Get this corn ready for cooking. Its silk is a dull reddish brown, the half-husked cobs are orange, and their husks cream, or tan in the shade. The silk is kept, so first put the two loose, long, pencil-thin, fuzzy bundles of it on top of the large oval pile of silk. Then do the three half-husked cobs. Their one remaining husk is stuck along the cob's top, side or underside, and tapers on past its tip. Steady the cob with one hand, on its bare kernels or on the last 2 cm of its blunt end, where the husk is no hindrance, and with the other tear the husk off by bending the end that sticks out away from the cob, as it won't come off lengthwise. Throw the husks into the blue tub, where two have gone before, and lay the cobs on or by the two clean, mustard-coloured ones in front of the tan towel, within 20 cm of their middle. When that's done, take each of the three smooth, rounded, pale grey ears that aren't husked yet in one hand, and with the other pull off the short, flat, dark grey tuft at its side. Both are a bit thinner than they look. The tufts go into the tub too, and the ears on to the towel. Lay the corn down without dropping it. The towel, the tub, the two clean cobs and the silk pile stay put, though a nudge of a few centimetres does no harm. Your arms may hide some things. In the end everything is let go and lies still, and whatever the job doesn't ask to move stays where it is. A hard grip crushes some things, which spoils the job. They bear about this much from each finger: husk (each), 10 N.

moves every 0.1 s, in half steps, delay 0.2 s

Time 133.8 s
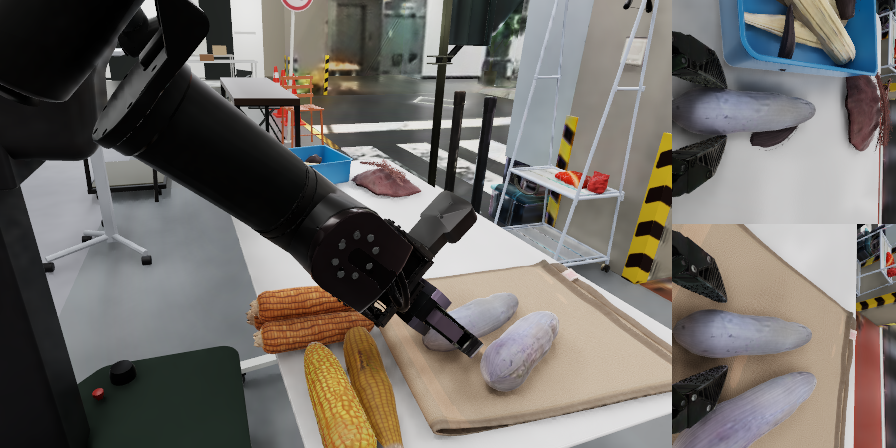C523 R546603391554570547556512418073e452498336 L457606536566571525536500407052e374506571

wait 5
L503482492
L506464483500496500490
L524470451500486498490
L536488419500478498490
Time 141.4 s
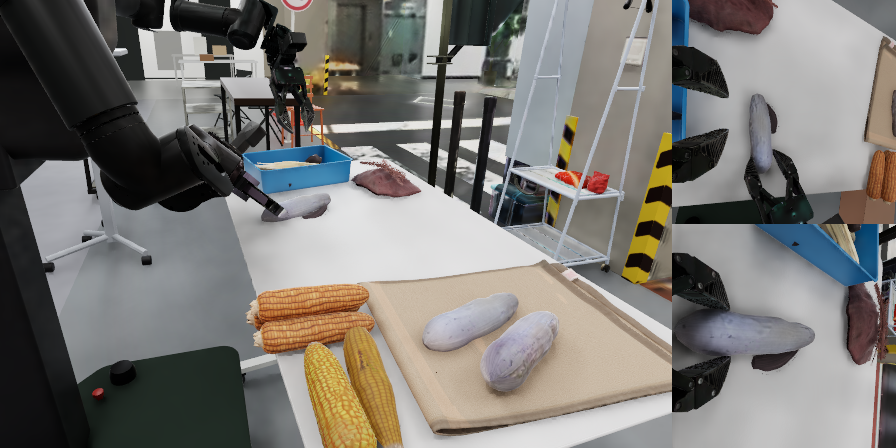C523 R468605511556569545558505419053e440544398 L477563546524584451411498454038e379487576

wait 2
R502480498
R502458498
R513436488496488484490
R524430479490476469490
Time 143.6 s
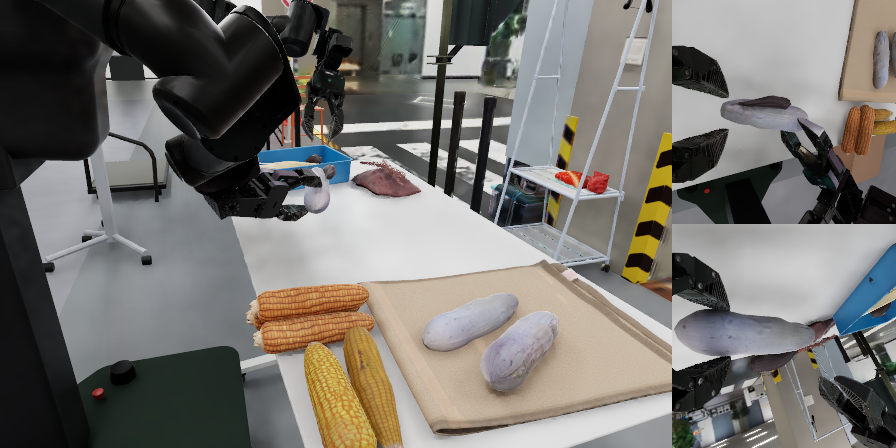C523 R492582480562529573545411497053e471512371 L493562515489579439405473482038e415498563

R500494496498496496490 L525496471497508506500
R498496496500494496490 L516498484
R496498499 L508500497
hold
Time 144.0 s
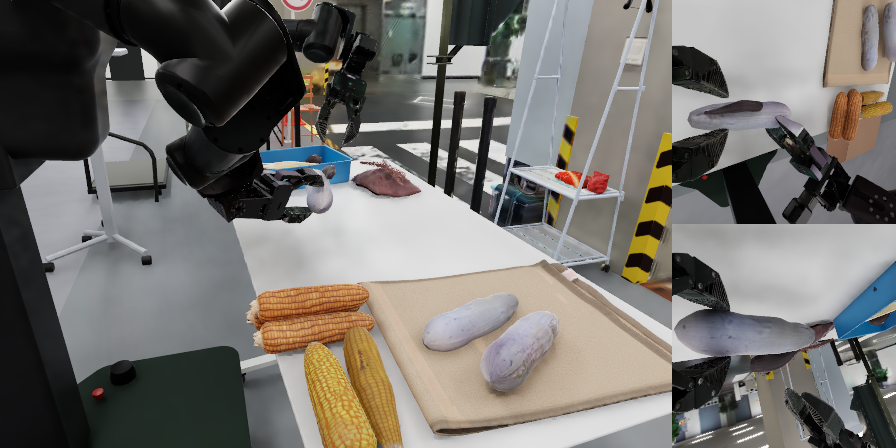C523 R493582479560528574540408502053e473509370 L499561505478575438406466492038e429498552

hold
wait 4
L494520485502504500500
L488542467506506499500
L480556452506508499500
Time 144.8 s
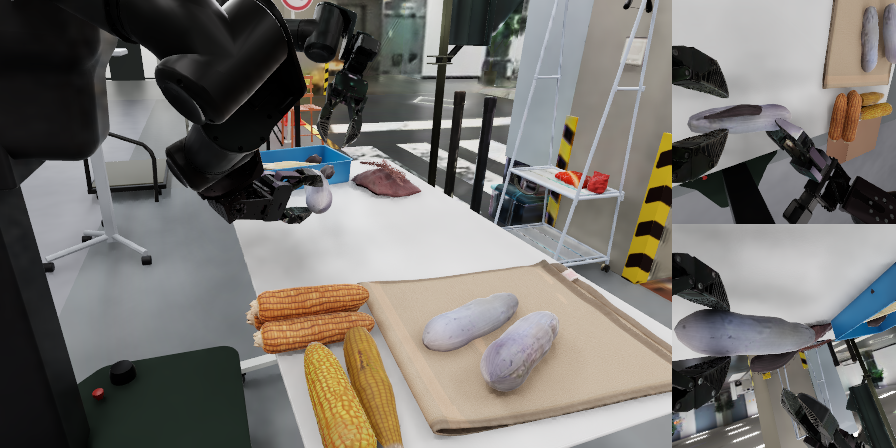C523 R493582478560528575540408503053e473508369 L500561504478576438406466492038e430499551

L478556454504508500500
L484534472
L490520483
L495516489
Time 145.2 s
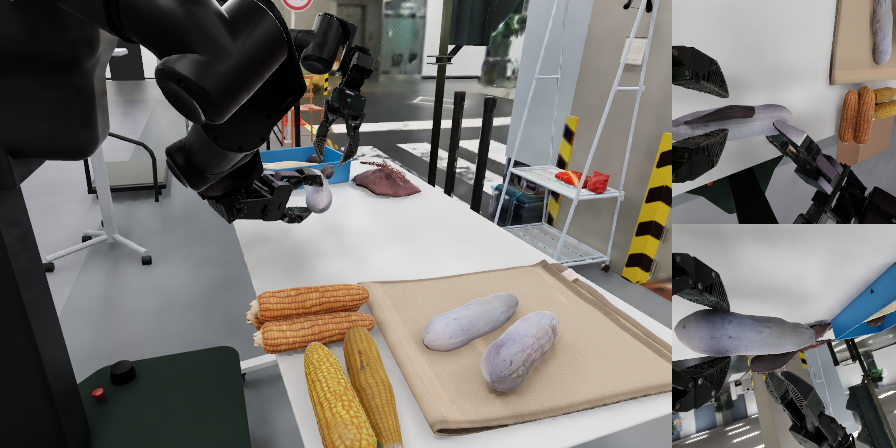C523 R493582478560528575540408503053e473508369 L498571497477578442406468495038e431502550

L493512491500500500463
L495506495500500500463e502494502
L496502499500500502473e502492502
L500502504502500500492
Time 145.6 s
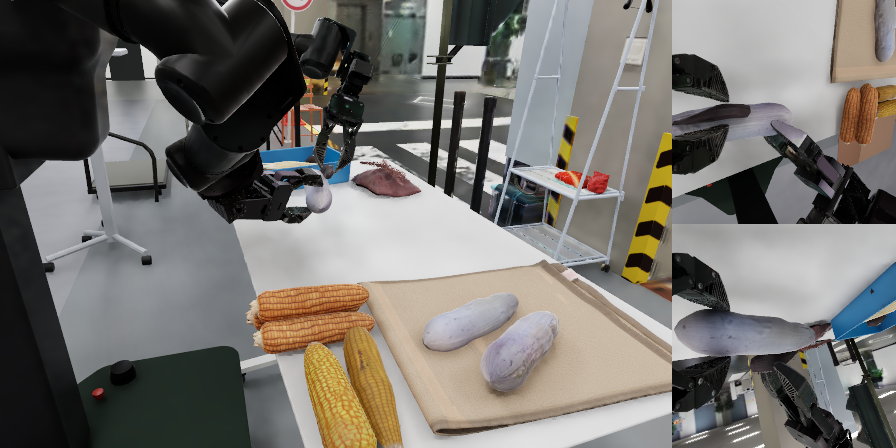C523 R493582478560528575540408503053e473508369 L497573494476578442405468495018e431503549

L500502502502500500495
L500502502500500500495
L500500502500500500495
L504488500
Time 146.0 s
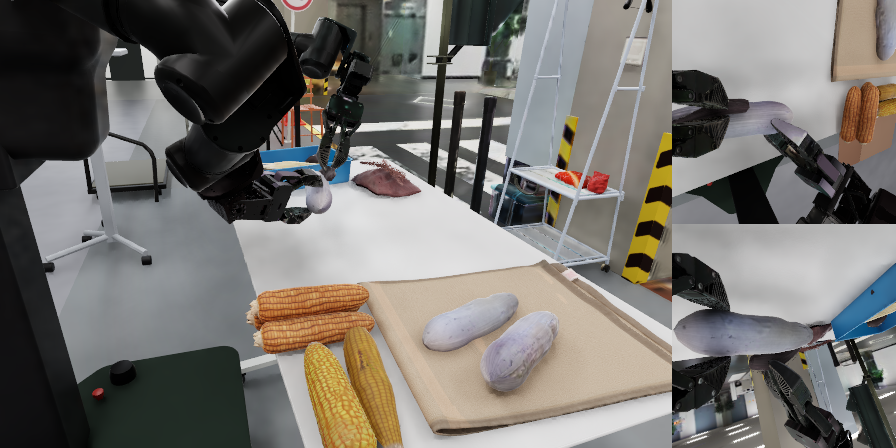C523 R493582478560528575540408503053e473508369 L496573494476578443406468495006e431502549

L508476499
L516452498
R500506498 L524432495
R497512494 L519446492
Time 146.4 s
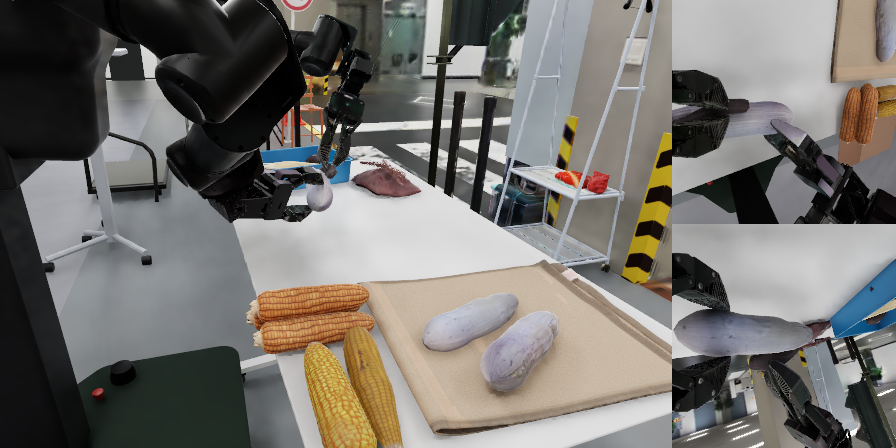C523 R493580479560526576539408501053e473508369 L497571495476579443406467494006e431501549

L511476491
R502498502
R502498502
hold
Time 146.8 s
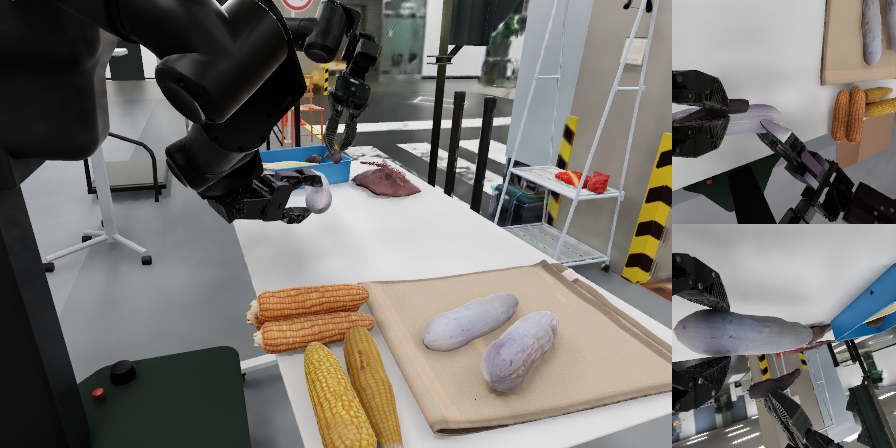C523 R493582478559528575540408503053e473508369 L500563494476579443405468495006e433498549

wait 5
L494502519500498498495
L487504538500496496495
R511500489503506506490 L477508571501494492495
R519502477507512511490 L469510591501492490495
R537506455513520521490 L463512609502490488495
R549510440516526528490 L460512614502490486495
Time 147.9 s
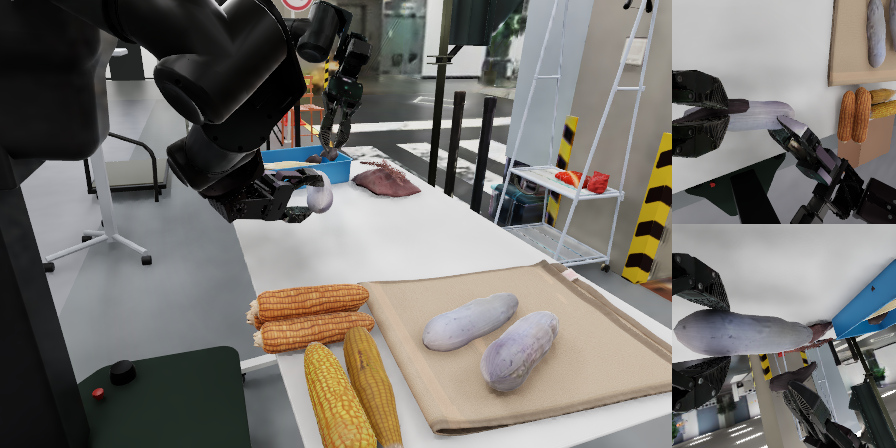C523 R494582477561528574542409500053e472508368 L497564504481580442404472492006e426498556

R563512426520532532490 L458512616500490486495
R565510423523534535490 L458512616501490488495
R567512419521536536490 L458514618502488488495
R569510421523536535490e463492446 L458512618502488486495
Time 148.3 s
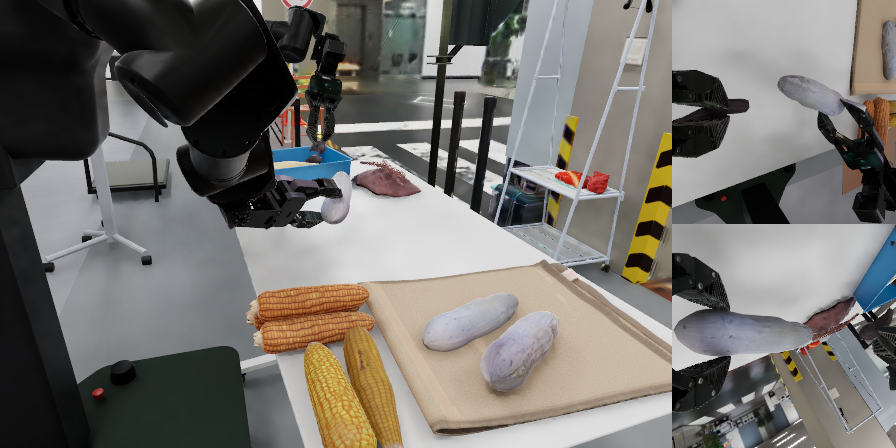C523 R504583466567533566559422479053e468507358 L489566527493581442403481486006e410496567

R567510423523534535490e464492450 L456514620502488488495
R569510419523536535490 L458514620502488488495
R567508421522534534490 L460518618501488488495
R565508421522534534490 L458522618501488488495
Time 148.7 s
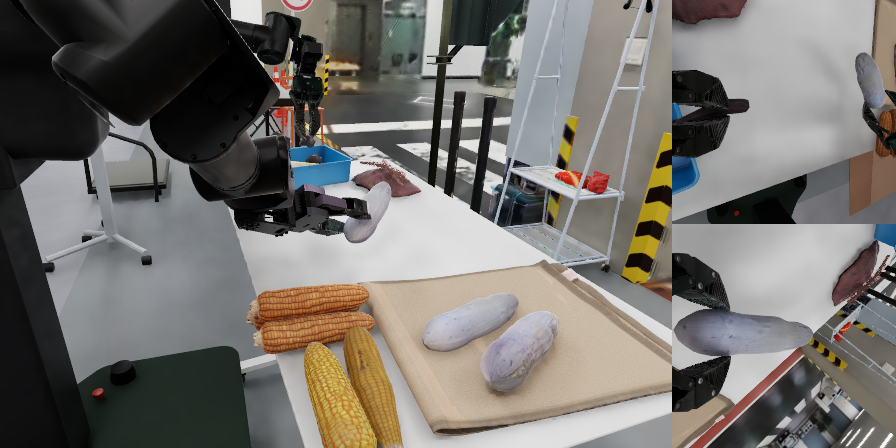C523 R517586450572542554568445452053e461505348 L481568550505582443403492479006e396495573

R567508419523534535490 L468550587503490492495
R567506423523534535490 L479574557501494496495
R569504423522534534490 L489576522e520544483
R569504425522534534490 L491566509
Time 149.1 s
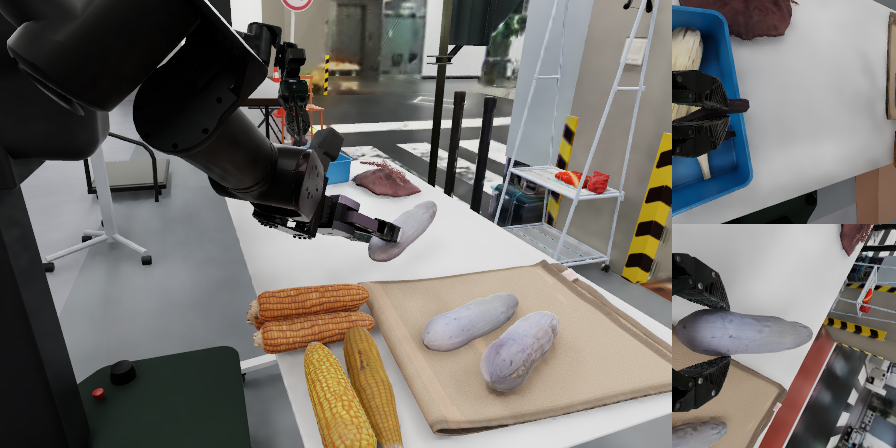C523 R529589435571554545565474428053e458501342 L475575570516582445404500473006e390496574

R564516430520532528490 L498540500
R559530438517528524490e496510502 L498528502
R532550464510516515490e499528512 L500512502502498500537
R514558484503506506490 L498506500502498500538
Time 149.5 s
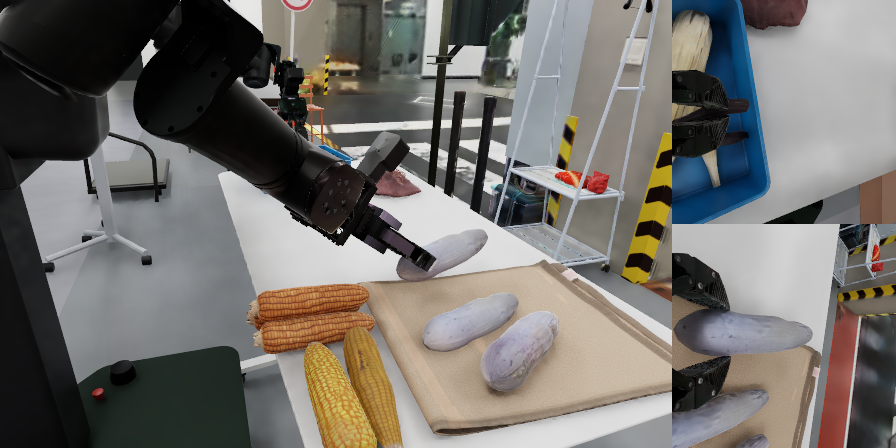C523 R541593421567564537549500413053e457499341 L474586572516582444404499472006e394502571

R498550500 L496502500500500500531
R498534498 L496502502500500500513
R498516498500500500518
R496508499500500500518
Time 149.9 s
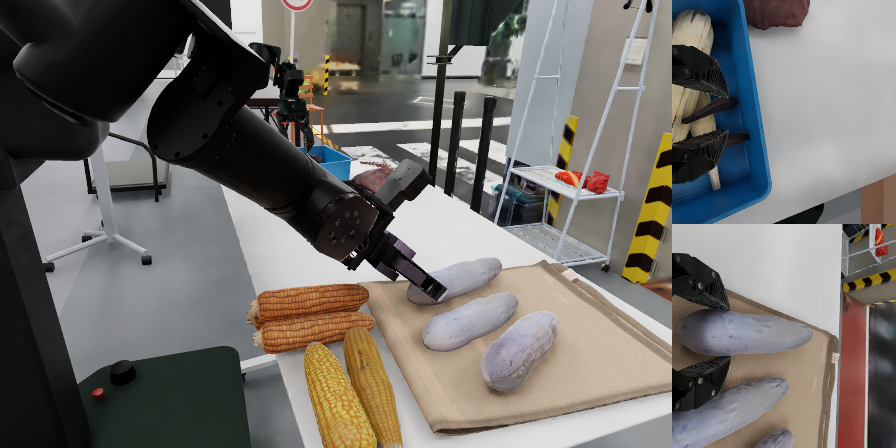C523 R544602418566566536545504411053e458503343 L474587572516582445404500472040e394502571

R496502500500500500516
R496504500500500502507
R494504501
R494504501
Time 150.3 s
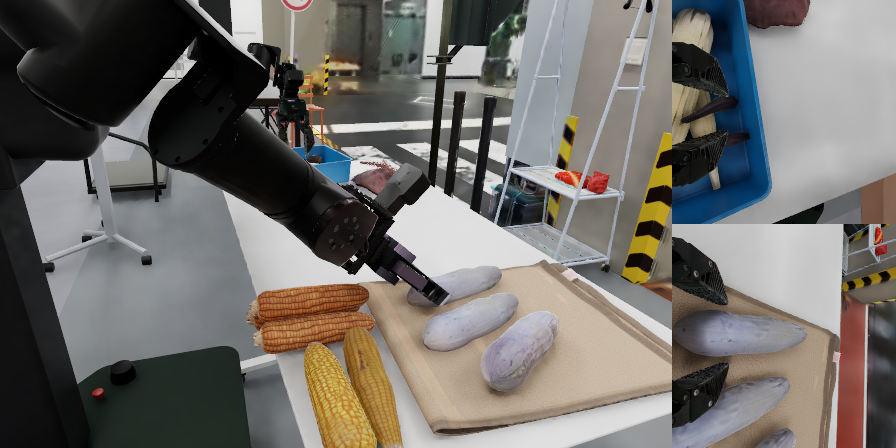C523 R545603417566566536544504410068e458504344 L474587572516582445404500472042e394502571

hold
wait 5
R496482497 L500484500
R491464495 L500466500
R483432490 L485438496
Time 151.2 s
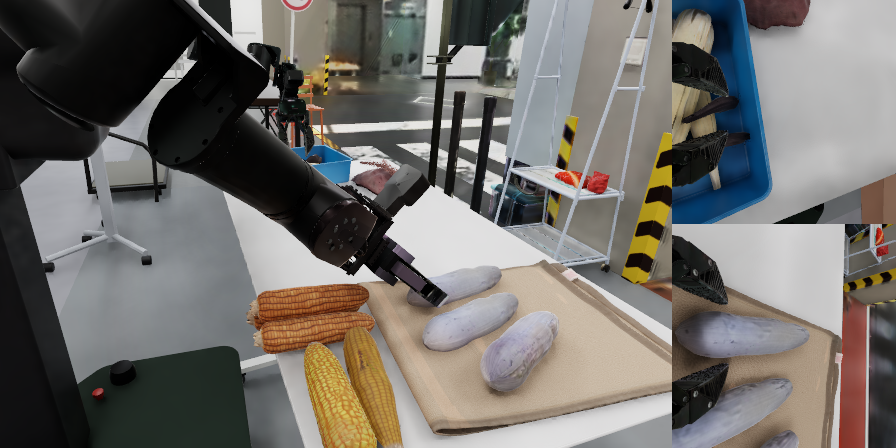C523 R543603418565567536545504411069e457503343 L474586572516582445404500472042e393502571

R477408491 L472420489
R469400494 L448426484
R464402500 L435440476
R466424504 L437460478
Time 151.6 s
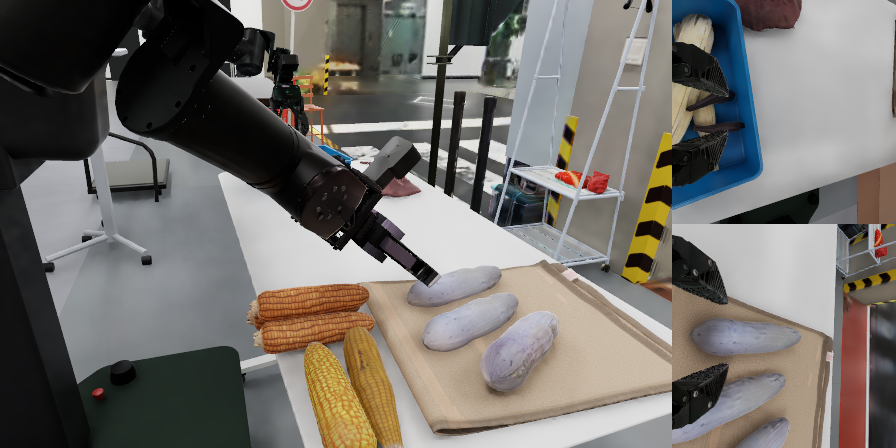C523 R538590415565567535544504410069e454496337 L469575571517582445404500471042e384495574

R476438505 L451472480
R486462504 L470484486
R496474500 L481492492
R500488500 L491498495
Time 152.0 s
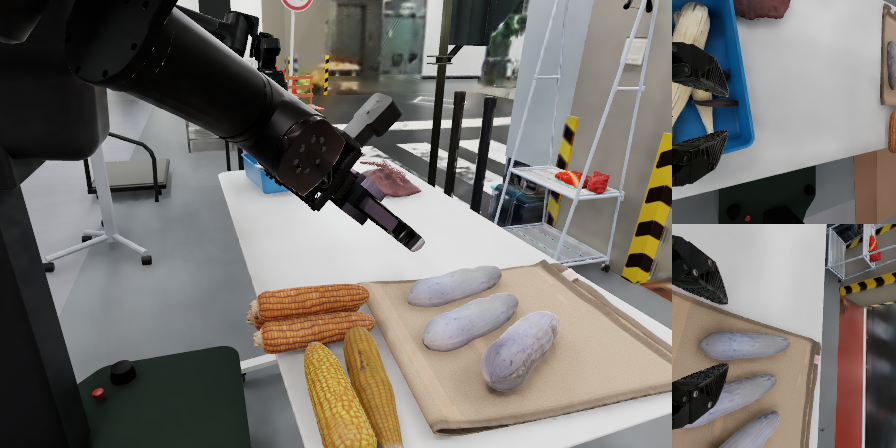C523 R531577415565567536545505411069e449488331 L459566568517582445404501471042e372485576

R504492500 L496502497
R504494500
R504494500
R504496500
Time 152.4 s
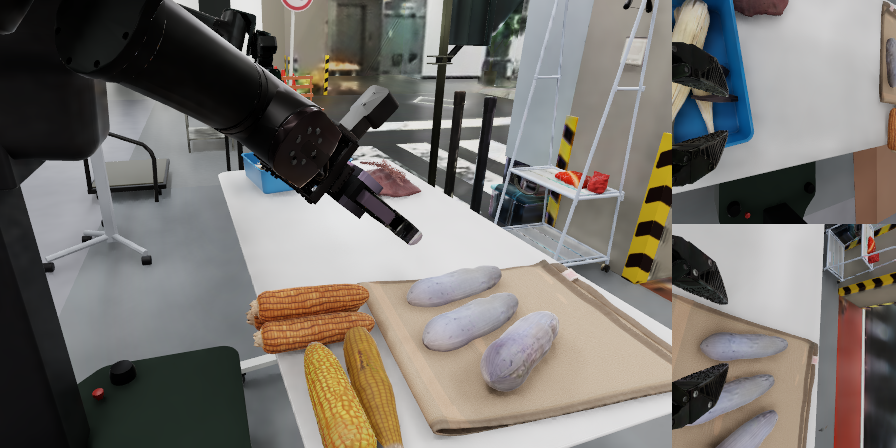C523 R531576415565567536545505411069e448487330 L457565567517582445404501472042e370484576

R504496500
hold
hold
hold
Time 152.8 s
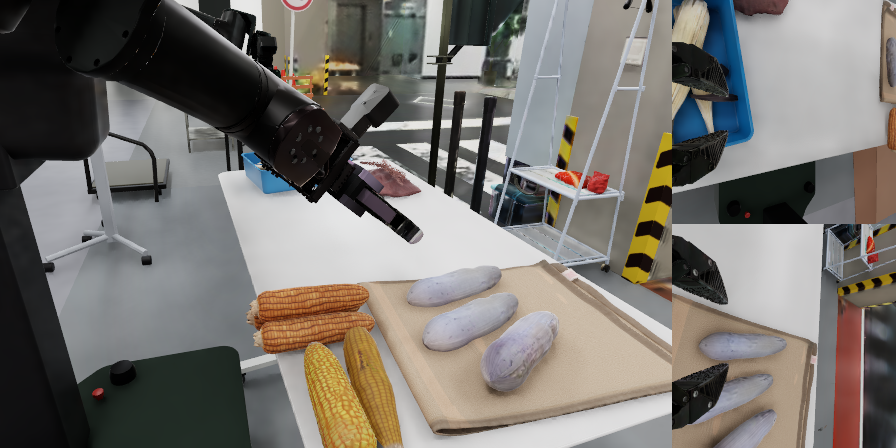C523 R531575415565567536545504411069e448487330 L457565567516582445404500472042e370484576

hold
hold
hold
hold
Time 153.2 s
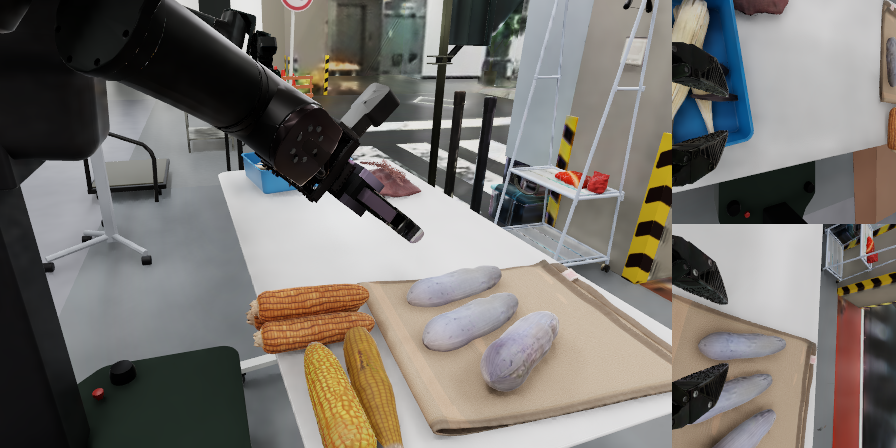C523 R531575416565566536545504411069e448487330 L457566567516582445404500472042e370484576

hold
hold
hold
hold
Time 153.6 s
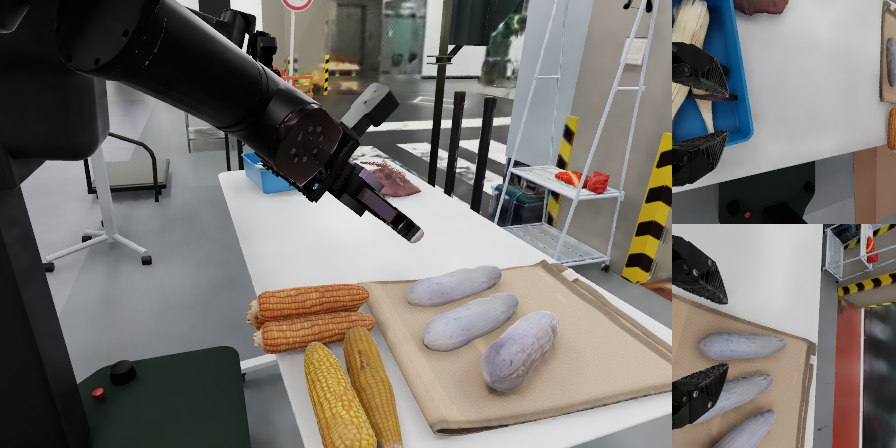C523 R531575415565566536545504411069e448487330 L457566567516582445404500472042e370484576

hold
hold
hold
hold
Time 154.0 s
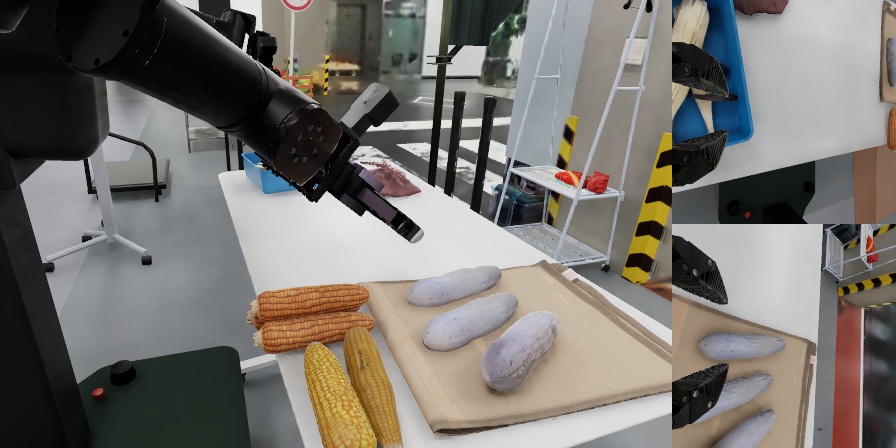C523 R531575415565566536545504411069e448487330 L457566567516582445404500472042e370484576

done
